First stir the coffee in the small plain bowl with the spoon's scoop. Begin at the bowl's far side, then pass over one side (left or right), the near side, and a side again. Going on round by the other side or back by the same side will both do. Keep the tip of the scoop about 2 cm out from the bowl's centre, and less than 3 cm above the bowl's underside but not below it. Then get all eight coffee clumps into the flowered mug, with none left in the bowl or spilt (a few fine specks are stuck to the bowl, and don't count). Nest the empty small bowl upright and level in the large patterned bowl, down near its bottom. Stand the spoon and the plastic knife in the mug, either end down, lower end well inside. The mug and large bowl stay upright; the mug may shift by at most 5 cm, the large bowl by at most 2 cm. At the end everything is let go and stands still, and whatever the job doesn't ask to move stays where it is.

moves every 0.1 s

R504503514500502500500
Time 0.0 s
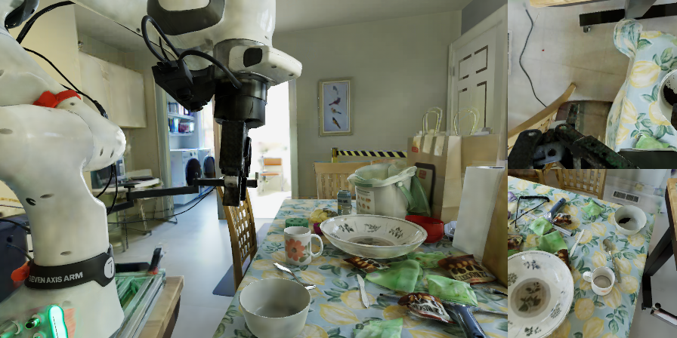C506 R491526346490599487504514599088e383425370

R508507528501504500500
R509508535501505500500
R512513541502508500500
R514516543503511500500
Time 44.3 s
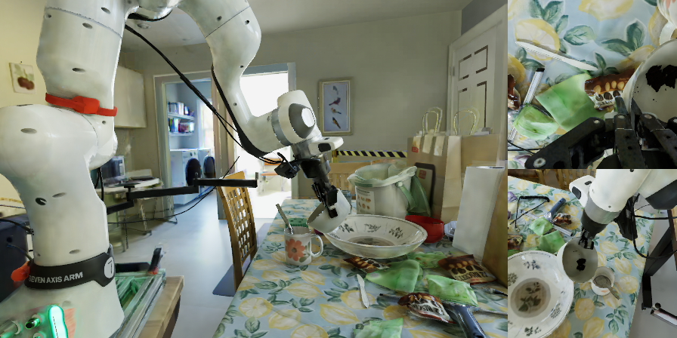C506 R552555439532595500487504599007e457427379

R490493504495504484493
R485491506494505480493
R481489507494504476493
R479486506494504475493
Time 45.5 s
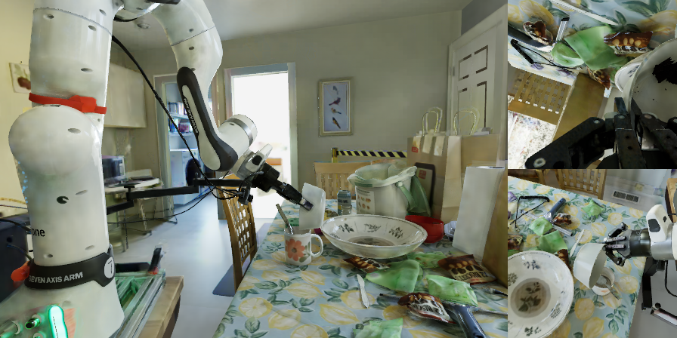C506 R537549442581556482502528596007e444424388

R490491507496500480493
R490494507496500480493
R490496509496500480493
R491498510496500481493
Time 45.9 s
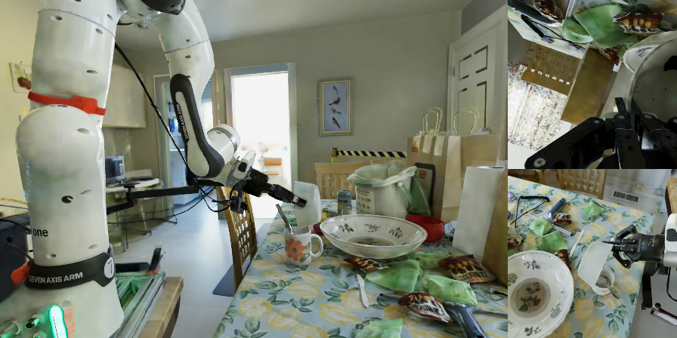C506 R533547442590539480507532594007e444425392

R493499510497500483493
R494500510497499485493
R495500509497499485493
R495500509497499485493
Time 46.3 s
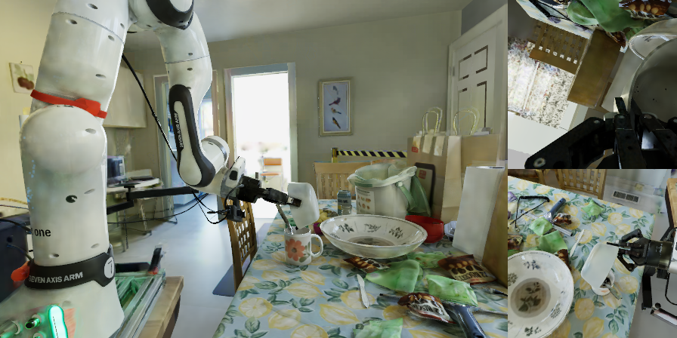C506 R530546443594526478512534593007e446428397

R494500509497499485493
R495501510498499488493
R497501510499499491493
R500500509499499494493
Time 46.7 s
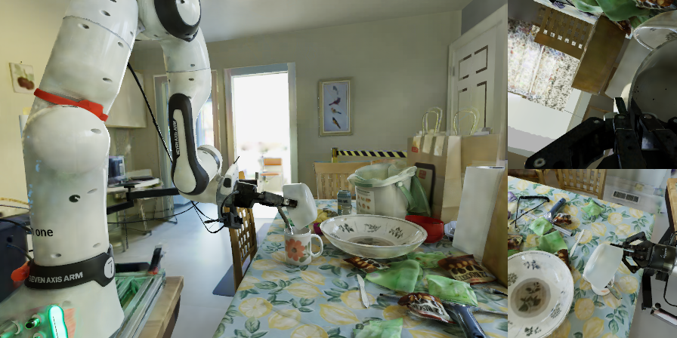C506 R527547443596517478514535592007e448431401

R503499509500500496493
R504498508500500496493
R503498508500500496493
R503499508500500496493
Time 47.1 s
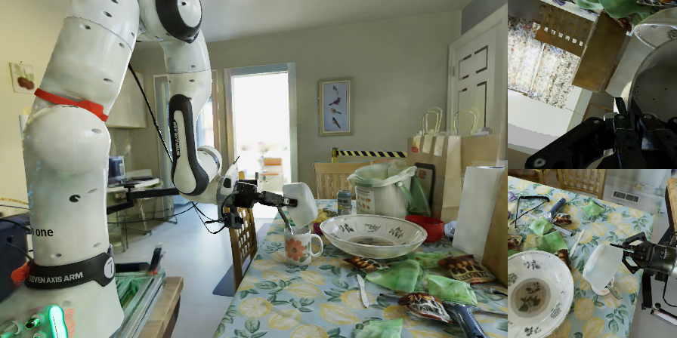C506 R528546444596516478515535592007e449431402

R502501507
R501502505
R501502502
hold
